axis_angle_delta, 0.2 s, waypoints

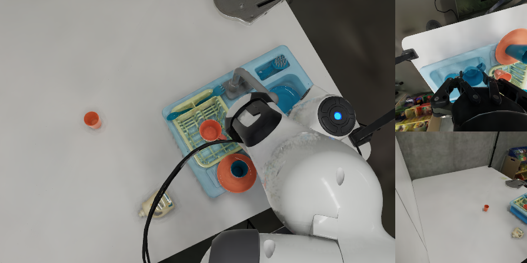R 400 -326 136, 15 2 -99, 25 97 6, 58. Camera 284 -49 1097, 22 -11 -97, -45 -89 0

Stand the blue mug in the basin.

position: 1.5 -2.0 -3.5; rotation: -0.73 0.53 -0.43 3.5; gripper: 1.7
